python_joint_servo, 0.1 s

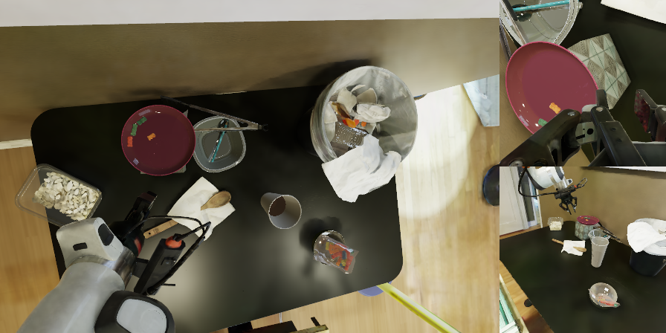R joints 26 28 -4 -108 -35 147 -8, 662 222 227, 37 -21 -90, -76 49 -43, 31. Camera 761 100 821, -6 -20 -98, -7 -98 21
arm.servo_j([0.447, 0.482, -0.062, -1.879, -0.604, 2.560, -0.147])
arm.gripper.move(0.031)

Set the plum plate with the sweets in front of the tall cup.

arm.servo_j([0.402, 0.500, -0.052, -1.912, -0.710, 2.734, -0.342])
